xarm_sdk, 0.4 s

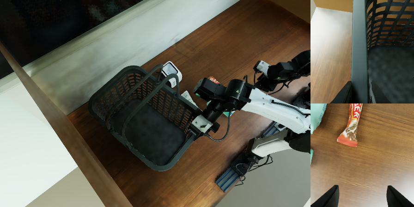R 217 -2 164, 45 9 -89, 20 -98 1, 48. L 212 464 274, -6 70 -71, 98 16 7, 20. Camera 121 720 1011, 35 -28 -89, -64 -77 -1
right.set_servo_cartesian([217.1, -1.6, 164.3, 179.5, -27.0, 12.0])
right.set_gripper_position(408)
left.set_servo_cartesian([211.9, 464.4, 274.4, 174.1, -44.6, 103.6])
left.set_gripper_position(168)

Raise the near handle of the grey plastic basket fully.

right.set_servo_cartesian([217.0, -1.9, 164.5, 179.4, -27.1, 12.1])
right.set_gripper_position(412)
left.set_servo_cartesian([207.9, 469.5, 274.5, 174.3, -44.2, 102.1])
left.set_gripper_position(0)
